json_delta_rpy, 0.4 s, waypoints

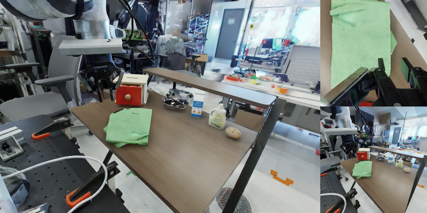R 455 85 117, 8 -5 -100, -82 56 -9, 32. Camera 240 -362 312, 66 63 -42, 71 -70 6

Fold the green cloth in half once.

{"arm": {"position": {"x": -12.4, "y": -0.5, "z": 45.6}, "rotation": {"roll": 2.9, "pitch": 4.6, "yaw": 1.7}}}
